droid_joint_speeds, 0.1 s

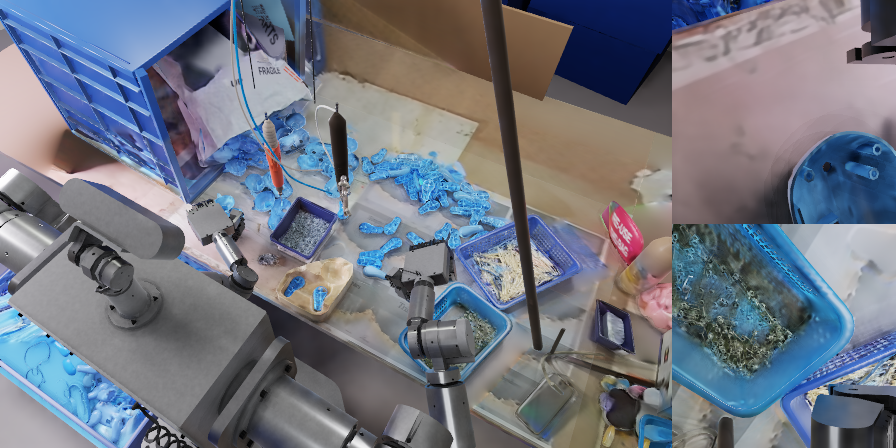R joints -90 79 -125 122 161 47 -5, 485 -281 174, 2 -31 -95, -99 10 -6, 82, tips -59 -47 147, -84 -141 146, -59 -159 143, -6 -90 64. L joints -97 -114 -89 33 -63 90 -128, 404 351 28, 14 -5 -99, -2 100 -5, 82, tips -59 67 139, -74 156 130, -54 184 130, -11 105 32. Camera -97 -384 1211, 49 31 -82, 52 -85 -1

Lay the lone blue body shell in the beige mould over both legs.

[0.00, 0.00, 0.00, 0.00, 0.00, 0.00, 0.00, 0.33, 0.000, 0.000, 0.000, 0.000, 0.000, 0.000, 0.000, 0.000, 0.000, 0.000, 0.000, 0.000, -0.04, 0.00, -0.03, -0.10, 0.01, 0.02, -0.07, 0.35, 0.000, 0.000, 0.000, 0.000, 0.000, 0.000, 0.000, 0.000, 0.000, 0.000, 0.000, 0.000]
